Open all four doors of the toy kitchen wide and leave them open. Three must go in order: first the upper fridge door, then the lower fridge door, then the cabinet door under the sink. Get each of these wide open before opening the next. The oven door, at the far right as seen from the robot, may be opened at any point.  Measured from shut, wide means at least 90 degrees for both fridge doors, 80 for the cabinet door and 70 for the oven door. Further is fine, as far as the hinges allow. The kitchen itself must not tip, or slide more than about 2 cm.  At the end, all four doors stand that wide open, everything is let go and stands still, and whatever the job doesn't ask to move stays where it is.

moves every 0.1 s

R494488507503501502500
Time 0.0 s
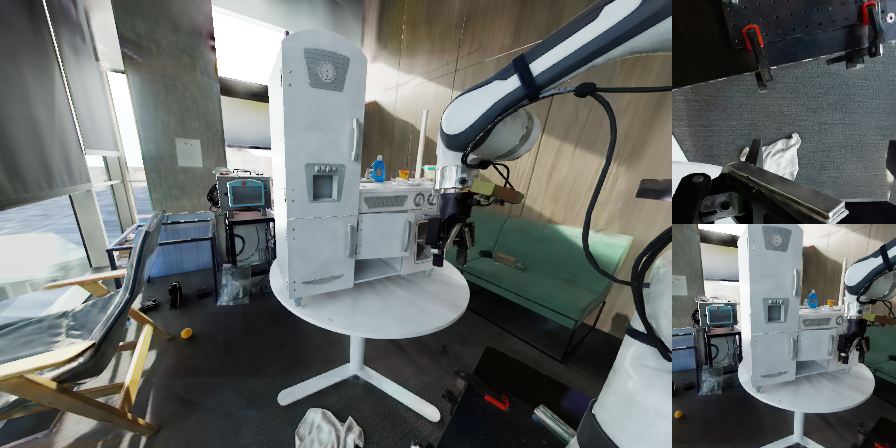C516 R564557361495596472414482453089e616452278

R488476515507502503500
R478458526512503505500
R471443533516504507500
R466434535518505509500
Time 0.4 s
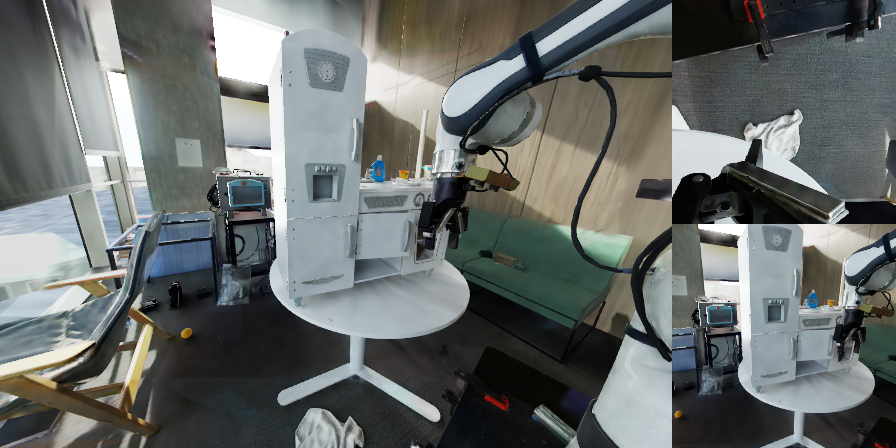C516 R560547369491598483414484452089e617453276

R464430535519506509500
R464430535519506509500
R464431535519506509500
R464433536519506508500
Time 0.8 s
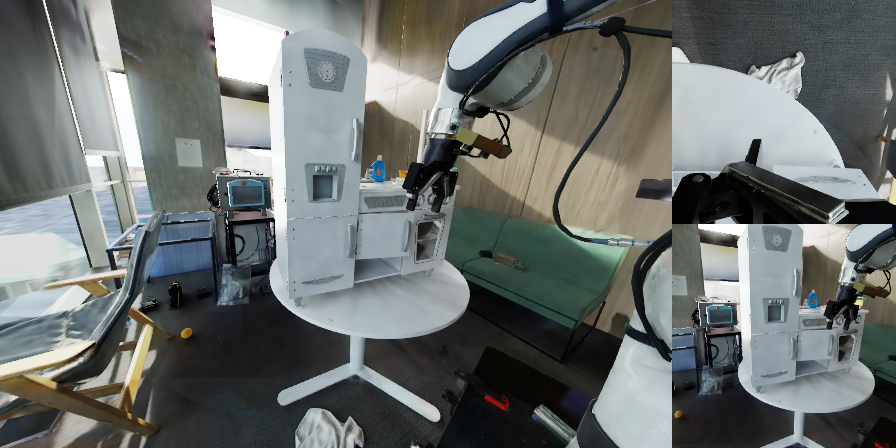C516 R550528380483598503413486453089e619454272

R464434536518506508500
R465434537518506507500
R466434537519506507500
R466434539519507506500
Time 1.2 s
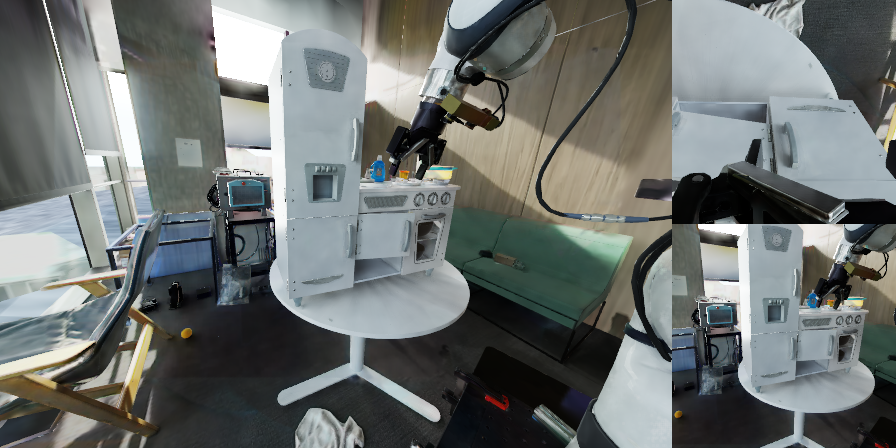C516 R540508390475594523412488455089e617454272

R467434541519507504500
R468435543520507503500
R469435545520507503500
R470436546520508503500
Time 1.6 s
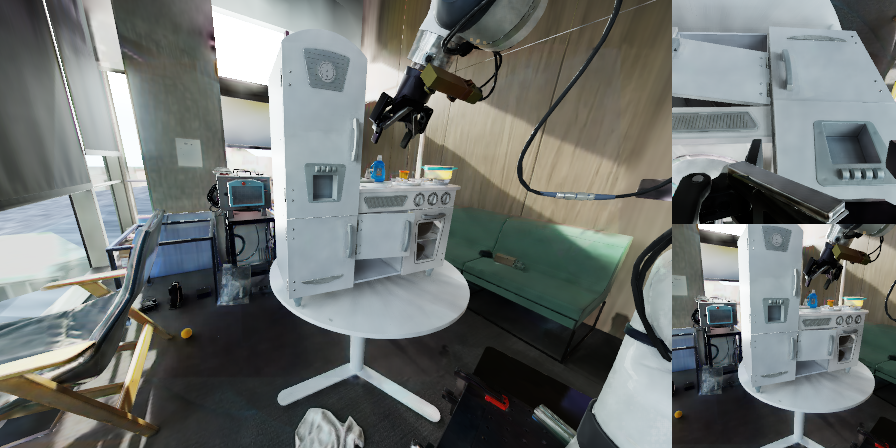C516 R530489400472585544410492457089e614453273

R470435547520508502500
R470435547520508502500
R469434547520508502500
R478453536514506502500
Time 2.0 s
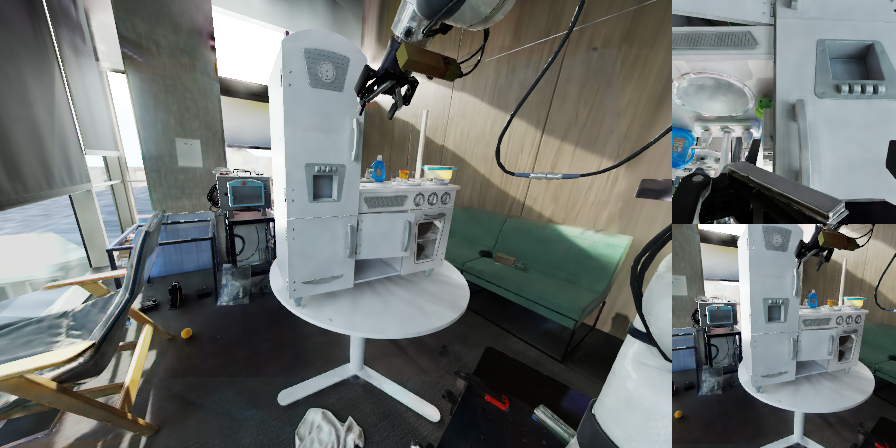C516 R521471411472574562408497462089e608451277

R486472524508504501500
R494486516504503500500
R499491511503502500500
R500492508502502500500
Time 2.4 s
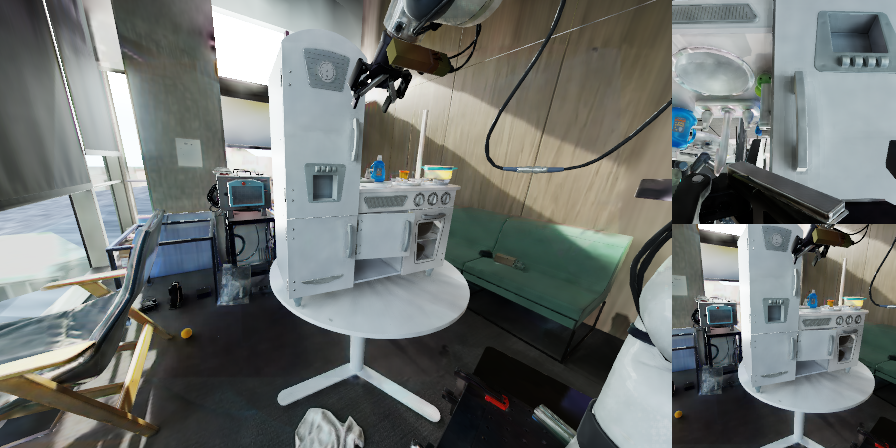C516 R519467415473571565407498463089e605450279

R500493506
R499494505
R499497504
R499499502
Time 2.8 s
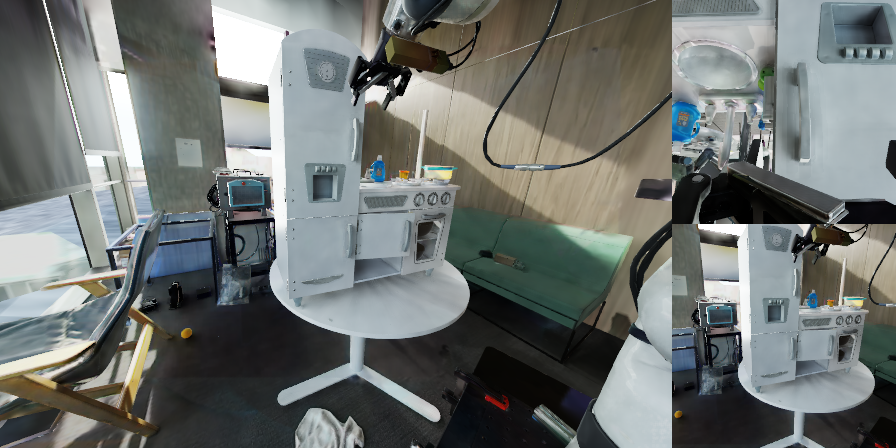C516 R519466416474570566406498465089e604450280

hold
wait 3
R497511509
R494521520
R492528526
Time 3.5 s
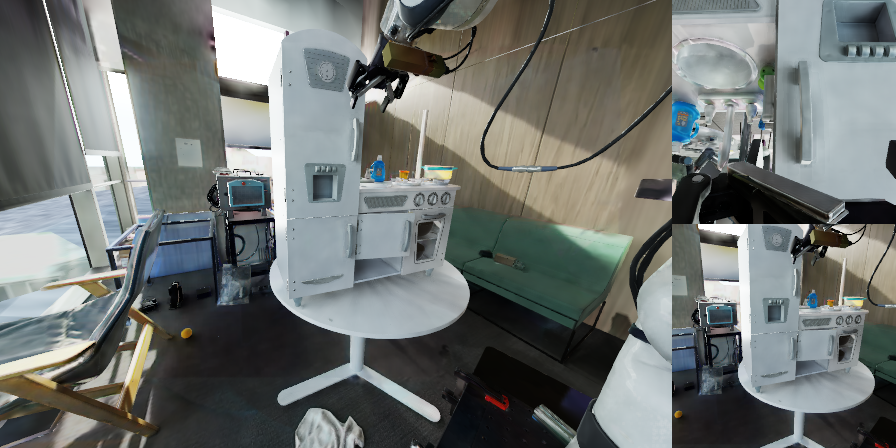C516 R518468419474570566406498465089e603449282

R490535531
R490537532500501500500
R491534529
R492530524
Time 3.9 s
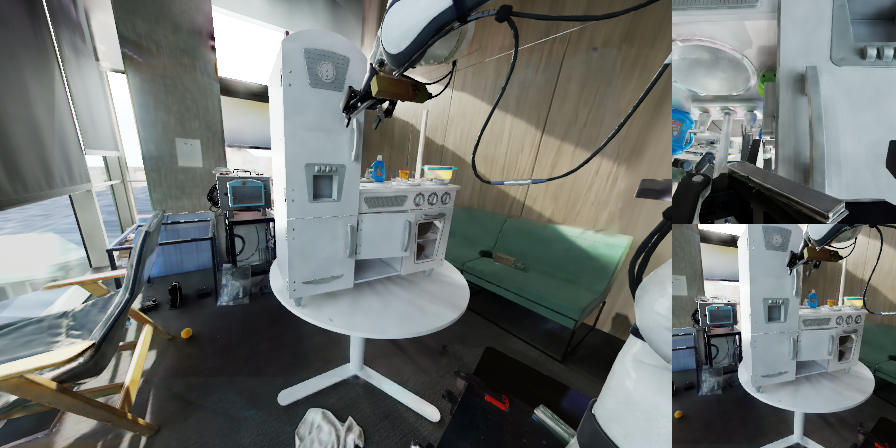C516 R515478429475571566406499466089e598448289

R493525520
R495516512
R497510507
R498504502501500500460
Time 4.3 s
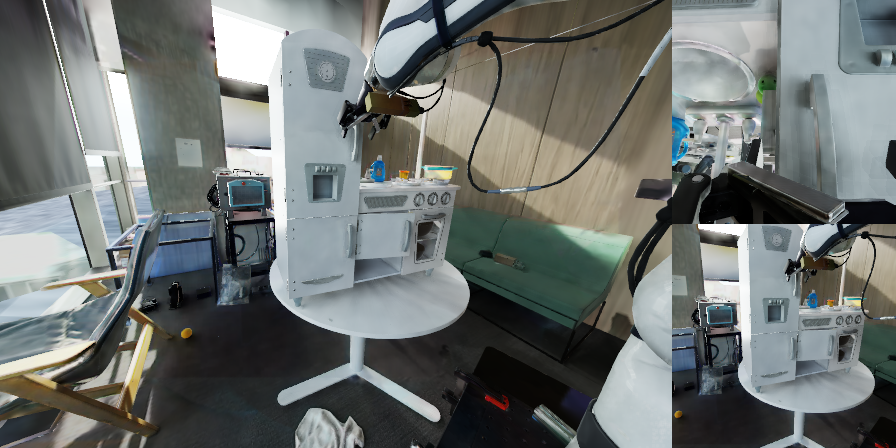C516 R514484434475571566406499466088e596448294

R499500499501500500460
R500500498501500500460
R500500498501500501460
R501500498501500501460
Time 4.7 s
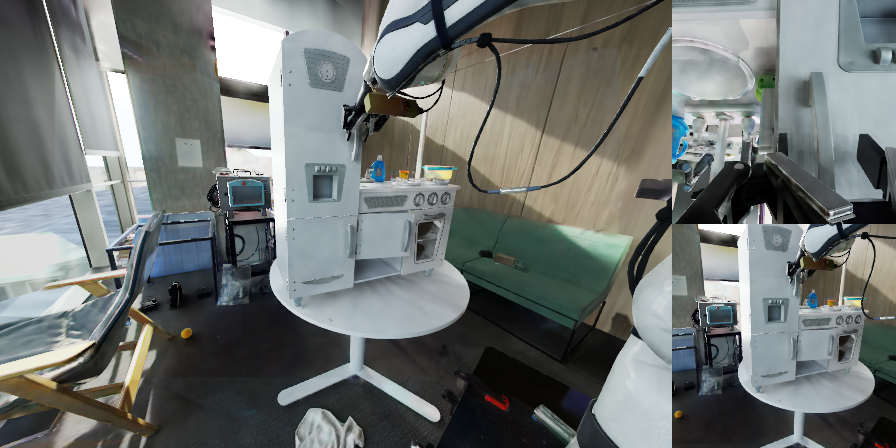C516 R513483434475570567406499466049e596448294

R501501498500500500460
R501502498500500500460
R501502498500500500466
R501502498500500500477
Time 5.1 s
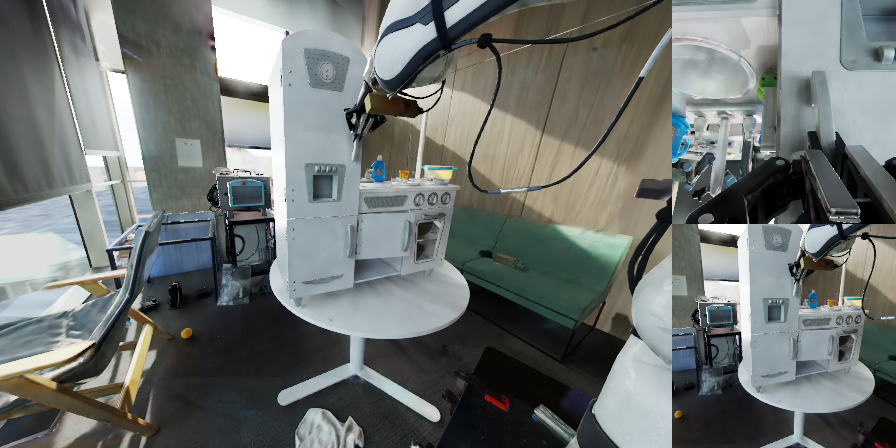C516 R513483434475570567406499466012e596448294

R500502497500499500487
R500502497500499500487
R500502497500499500487
R500502497
R500502497
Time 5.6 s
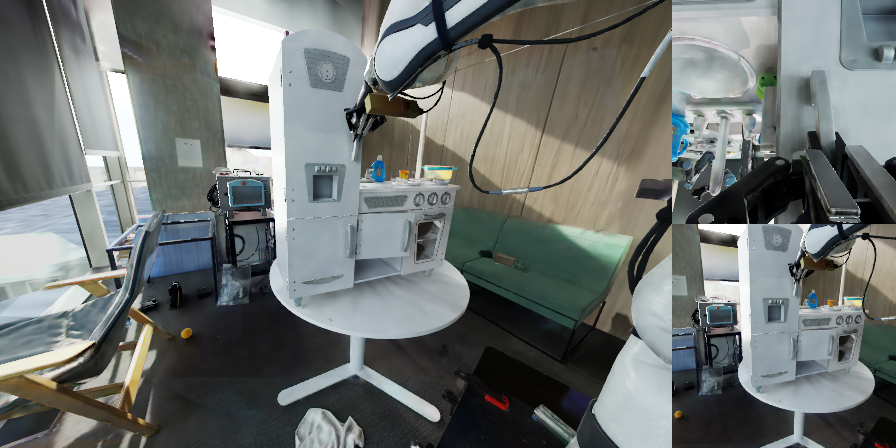C516 R513483434474569567406499466012e596448294

R500502497
R500502497
R502502486499503500490
R504502475499506500490
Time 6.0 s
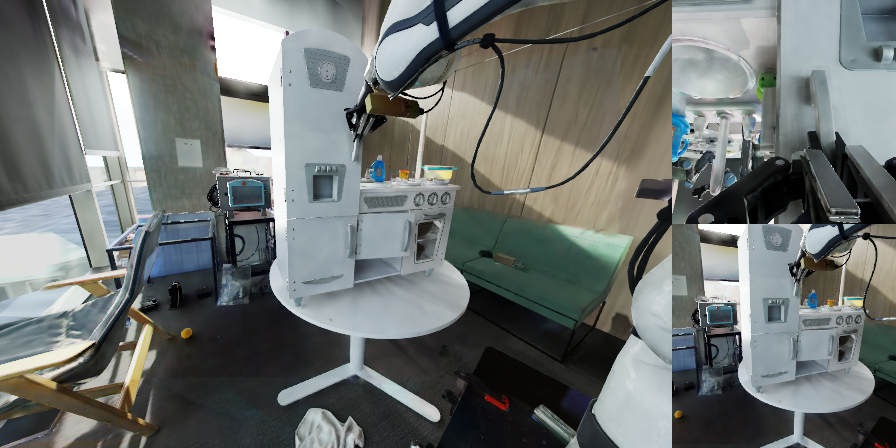C516 R514483433475569568406498467012e597448292

R504502462499509499490
R503502451499511499490
R502502448498512499490
R499501447499512499490
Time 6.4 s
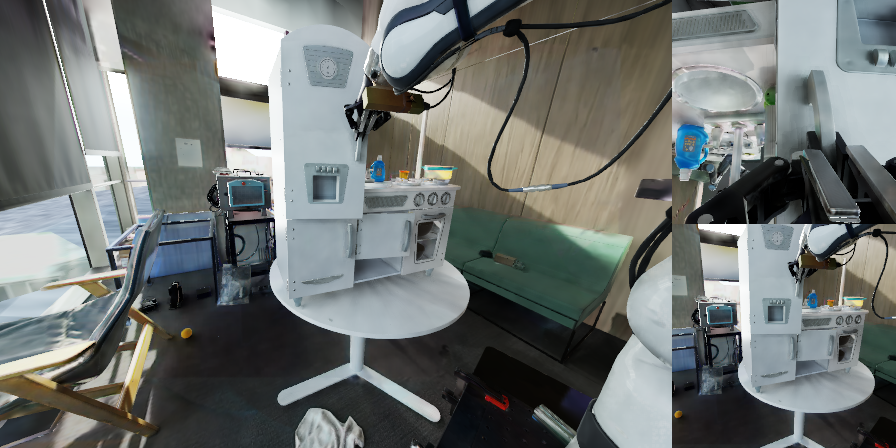C516 R515483421481569570403498477013e598449283

R497501449499511499490
R497501464499508499518
R498501479499505499518
R499501492499503499518
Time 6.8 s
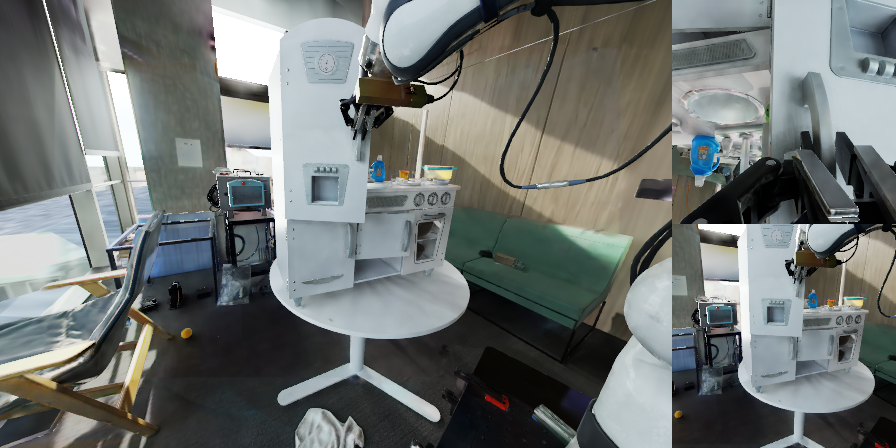C516 R513484410486569570402498482027e600450275

R503499501499503499509
R505496504500503499500
R504494504
R502493504
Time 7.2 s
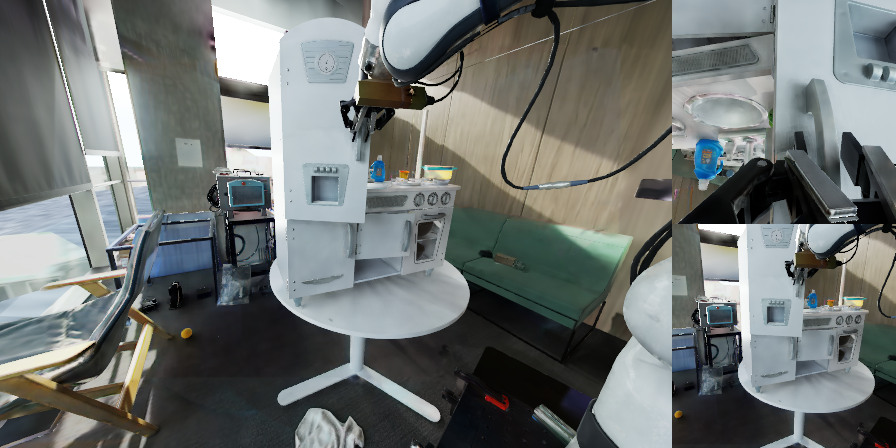C516 R514485410487570570401498484031e600450275

R500494503
R499495502
R498498501
R498500501
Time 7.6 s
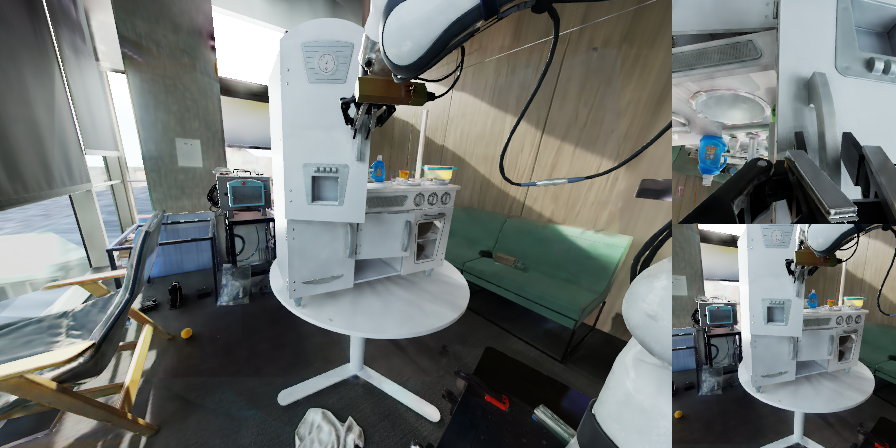C516 R514483410488570571401499485031e600450275

R501501499500494500514
R504501496500489501514
R507501492501481501532
R510502487501474502522
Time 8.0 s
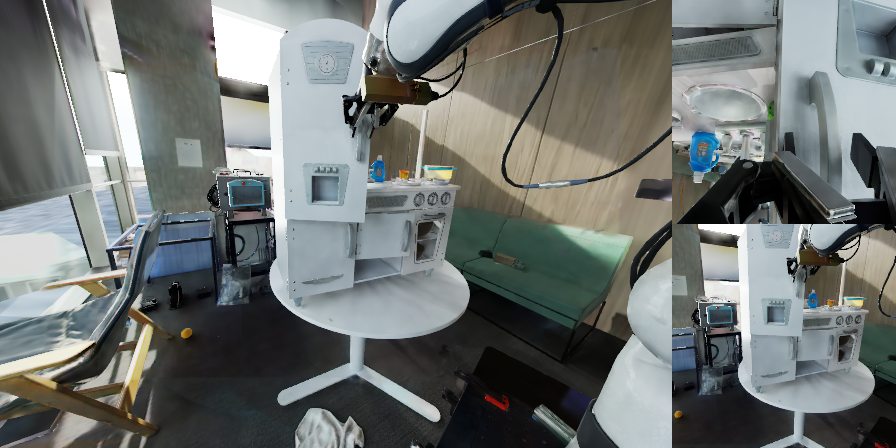C516 R515483411483570570403500477050e602451275

R511503486502470502534
R512504486502468503526
R508505493502468504520
R505505500502468504510
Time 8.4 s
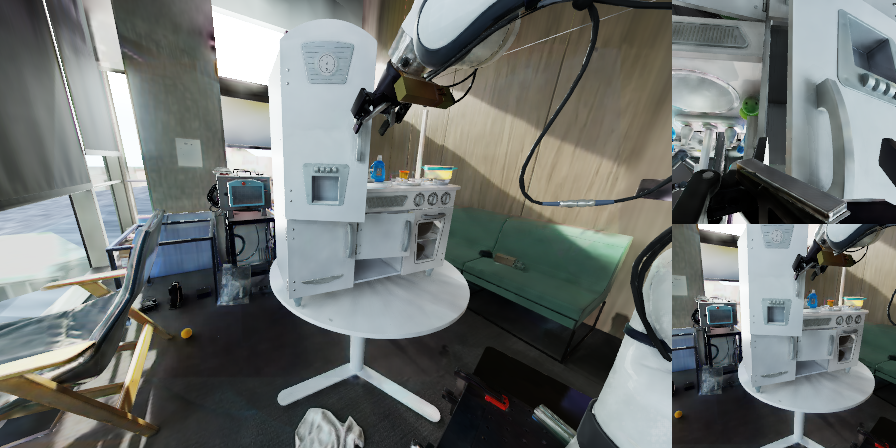C516 R520482410465570563413500451083e613452277

R501506506503468504506
R498505510503468505500
R488505510503470505500
R479503509503472505500
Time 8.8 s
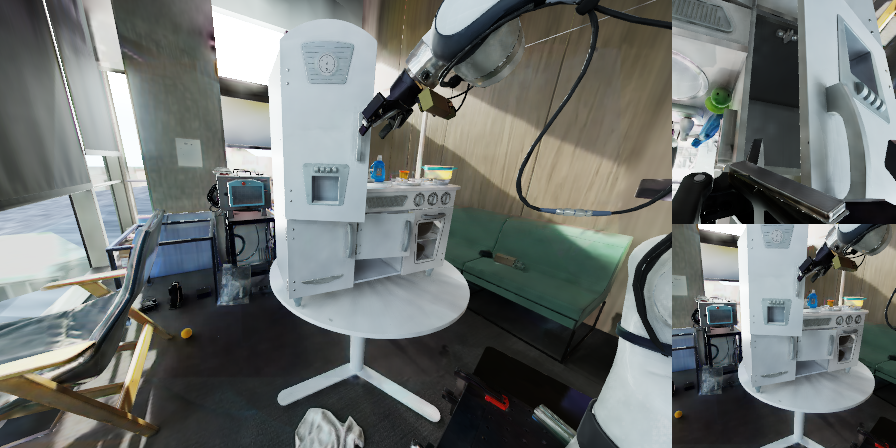C516 R521484413447568550430499428088e622452286

R465500503502477504500
R455499498502482503500
R462500483501488502500
R473501470501491501500
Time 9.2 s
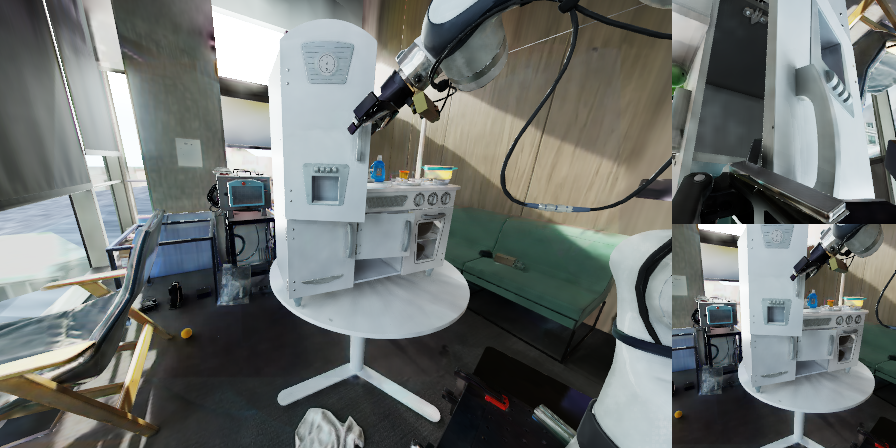C516 R512484412439567542442499419088e624452292

R484502460500493501500
R483502448500492501500
R482502446500492502500
R477502444500492502500
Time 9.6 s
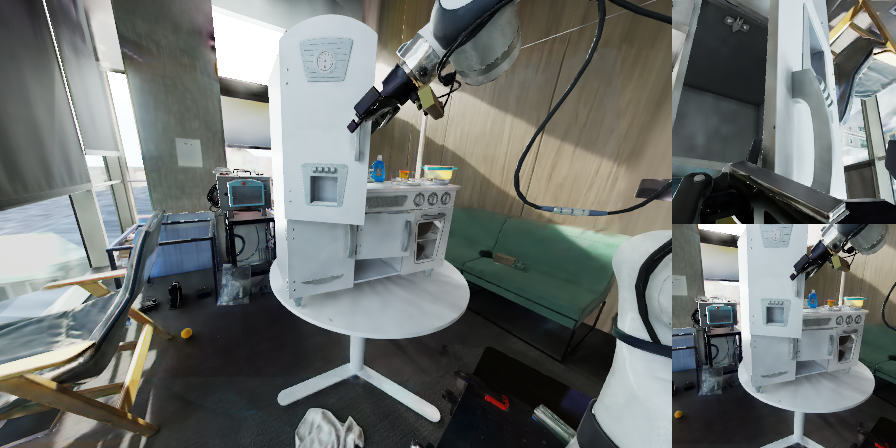C516 R511484402438568539445499416088e627454288

R474502443500493501500
R471503443500493501500
R474503454501494501500
R470503457501493501500
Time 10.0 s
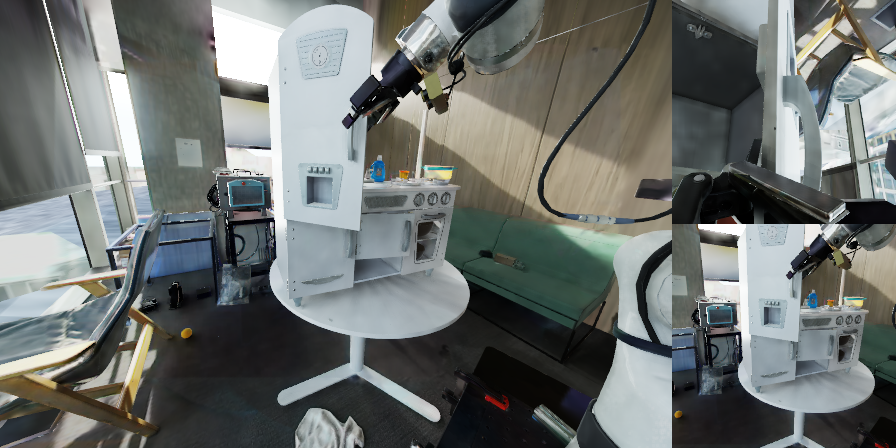C516 R506483387437569536449499414088e631456283

R468504459501493501500
R468506458499494501500
R477507468499496501500
R477508470498496501500
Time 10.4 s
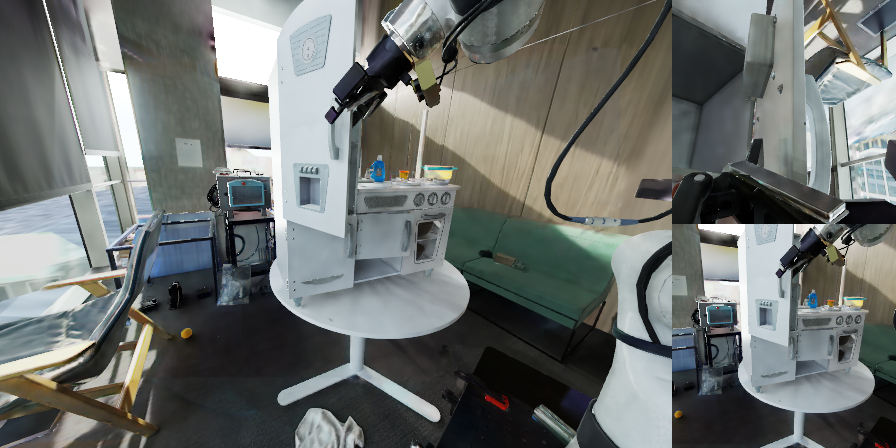C516 R497483376436570533454501411088e630456283

R474508469498496501500
R469509466498495501500
R473508471498496501500
R470508474498496501500
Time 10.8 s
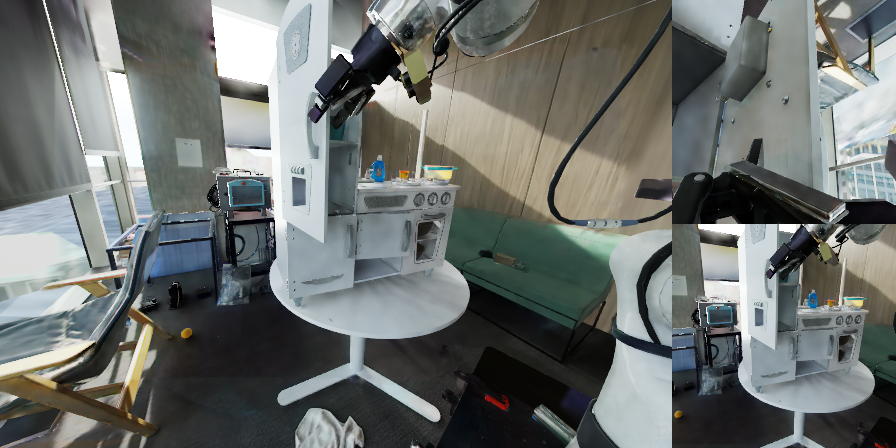C516 R490485367437571531458501409088e629455283

R466506476498495502500
R461505476498495502500
R464503481498496503500
R464502486498496503500
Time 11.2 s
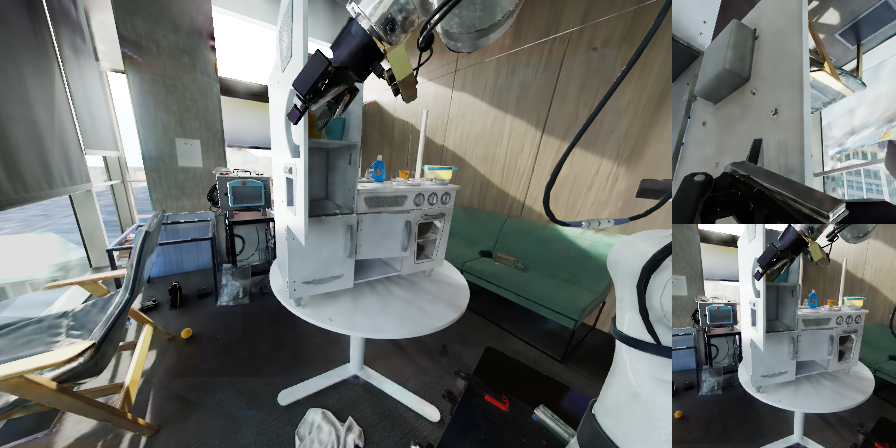C516 R482487360437572528461502408088e625453285

R467501490498497503500
R469500492497497503500
R471499493497497504500
R474499494498498504500
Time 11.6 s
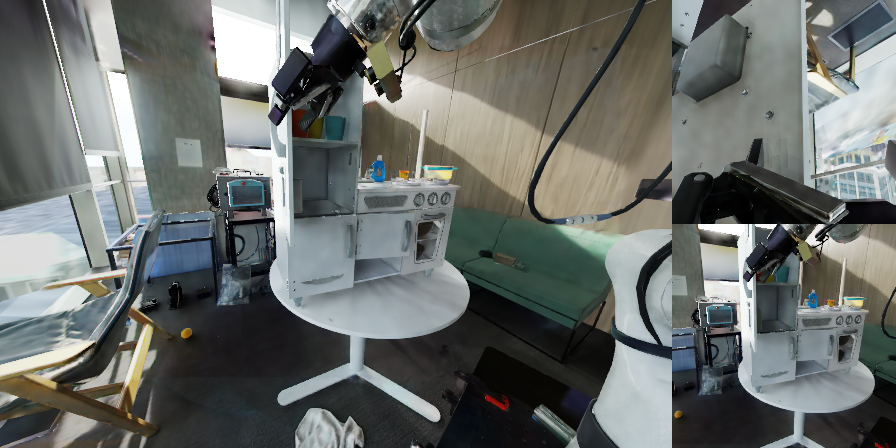C516 R475488357437573525464501407088e621452287

R478499495498498504500
R481499495498498504500
R482499495498498504500
R483498495498498504500
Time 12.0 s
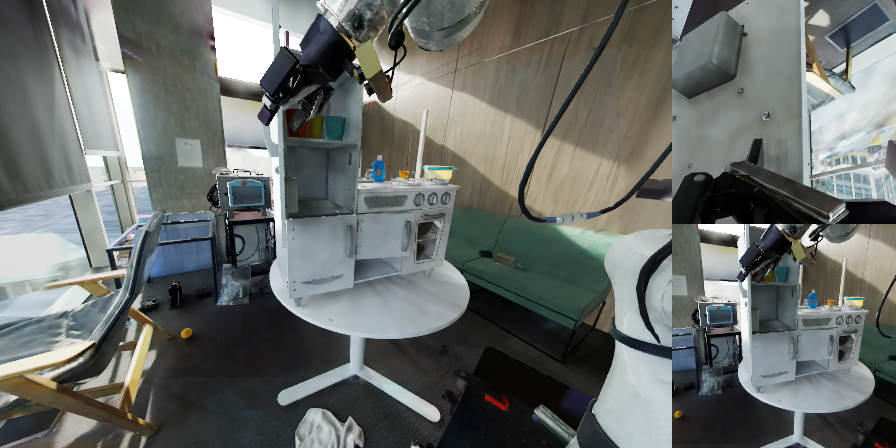C516 R471488356437574524465501406088e618451288

R483498495498499504500
R485498496498499504500
R488499497498499504500
R490499498498499504500
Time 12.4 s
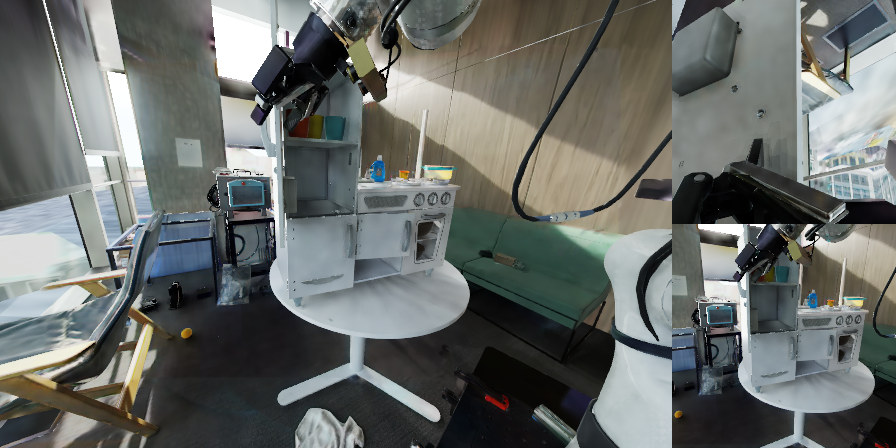C516 R469488355437574524466501406088e616450289

R492498499498499504500
R492498499498499504500
R493498498498499504500
R494499499499499504500
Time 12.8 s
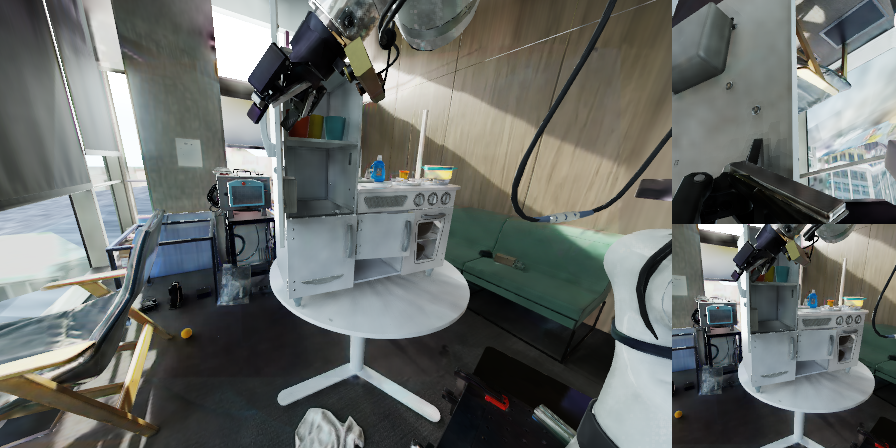C516 R468488354435573523466499406088e616450289

R497500500
hold
R501502501
R502502500
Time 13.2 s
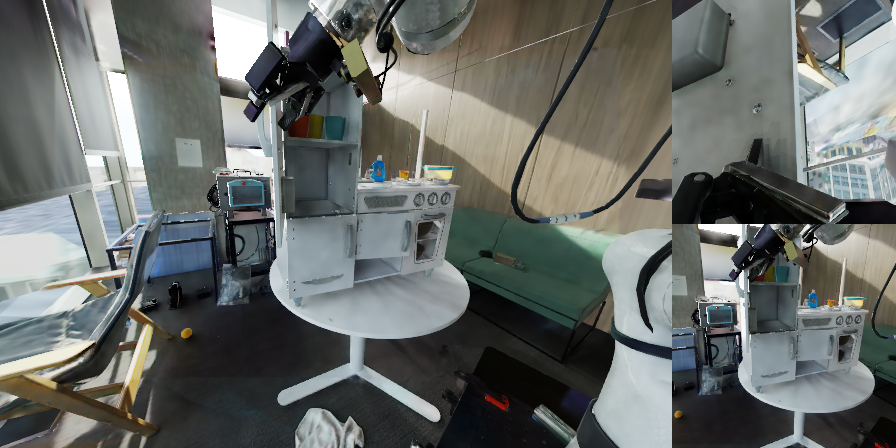C516 R467487355434572522466498406088e615450290

R502502500
R502501499
R502501499
R502500499
